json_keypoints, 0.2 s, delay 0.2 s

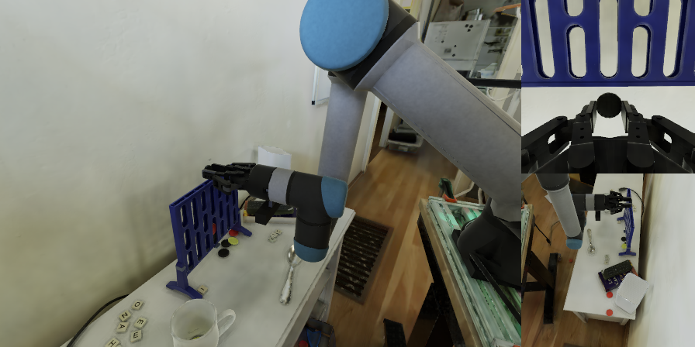R 620 73 275, 100 -6 0, 6 100 0, 29. Camera 323 548 525, 32 -85 -42, -93 -36 1
{"arm": {"points": [500.4, 80.9, 275.3, 618.6, 48.7, 274.7, 621.7, 97.9, 274.7]}}

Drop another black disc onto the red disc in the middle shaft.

{"arm": {"points": [501.2, 81.0, 271.2, 620.3, 63.3, 270.6, 621.5, 83.3, 270.6]}}
